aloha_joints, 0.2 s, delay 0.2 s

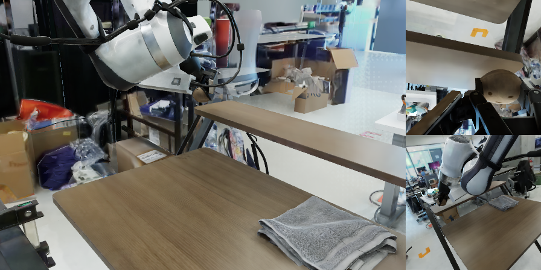R joints 12 61 7 -74 -46 177 36, 822 315 178, 64 22 -74, -35 94 -2, 42. Camera 252 -398 395, 59 73 -34, 78 -62 0
[0.205, 1.068, 0.127, -1.290, -0.798, 3.084, 0.635, 0.47]

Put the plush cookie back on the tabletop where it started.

[0.481, 0.868, -0.247, -1.700, -0.828, 3.308, 0.949, 0.17]
